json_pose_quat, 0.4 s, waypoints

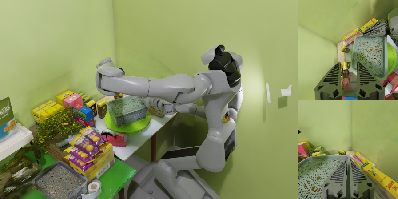R 519 -133 183, 87 -34 -35, -39 -92 -7, 12. L 621 33 296, 37 -47 -80, -84 19 -50, 63. Camera -368 1018 1163, 48 -67 -56, -81 -58 0
{"right": {"position": [0.519, -0.133, 0.183], "rotation": [0.085, 0.801, -0.181, 0.564], "gripper": 0.012}, "left": {"position": [0.621, 0.033, 0.296], "rotation": [0.018, -0.552, 0.772, -0.314], "gripper": 0.063}}

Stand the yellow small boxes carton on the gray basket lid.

{"right": {"position": [0.519, -0.133, 0.182], "rotation": [0.086, 0.803, -0.179, 0.562], "gripper": 0.032}, "left": {"position": [0.631, 0.031, 0.291], "rotation": [0.014, -0.603, 0.729, -0.323], "gripper": 0.092}}
